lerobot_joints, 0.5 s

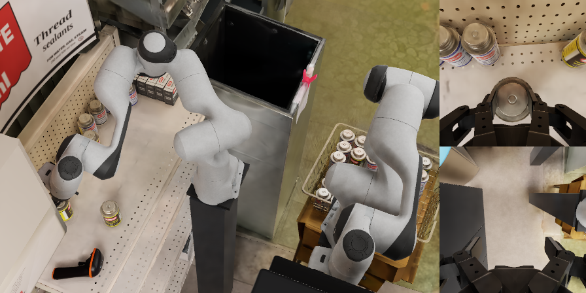R joints 0 -40 -1 -153 -1 112 45, -331 -242 309, 1 1 -100, 100 -1 1, 85. L joints 45 -68 -91 -137 -100 104 55, -307 691 128, 2 40 -92, 100 -6 0, 40. Camera -913 -152 1762, 52 21 -83, 38 -92 0
{"right_j1.pos": -0.1, "right_j2.pos": -39.8, "right_j3.pos": -0.7, "right_j4.pos": -152.7, "right_j5.pos": -1.1, "right_j6.pos": 112.1, "right_j7.pos": 45.1, "right_grip.pos": 100, "left_j1.pos": 45.4, "left_j2.pos": -68.3, "left_j3.pos": -91.4, "left_j4.pos": -136.8, "left_j5.pos": -100.1, "left_j6.pos": 104.0, "left_j7.pos": 54.8, "left_grip.pos": 47}

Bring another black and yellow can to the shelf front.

{"right_j1.pos": -0.1, "right_j2.pos": -39.8, "right_j3.pos": -0.7, "right_j4.pos": -152.7, "right_j5.pos": -1.1, "right_j6.pos": 112.1, "right_j7.pos": 45.1, "right_grip.pos": 100, "left_j1.pos": 47.9, "left_j2.pos": -66.5, "left_j3.pos": -87.8, "left_j4.pos": -143.9, "left_j5.pos": -97.3, "left_j6.pos": 99.6, "left_j7.pos": 66.9, "left_grip.pos": 30}
